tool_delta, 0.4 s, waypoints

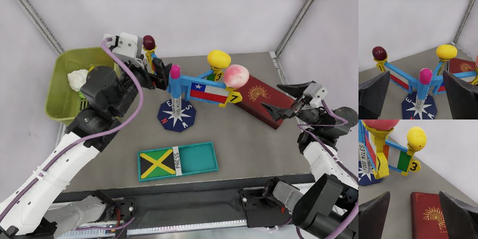R 322 550 371, -73 -6 68, 67 -28 69, 83. L -74 399 388, 40 -4 91, 91 -6 -41, 88. Camera 816, -1 89 45, 100 1 0

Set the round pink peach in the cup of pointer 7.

R500500501500500500501 L512497496502501498501
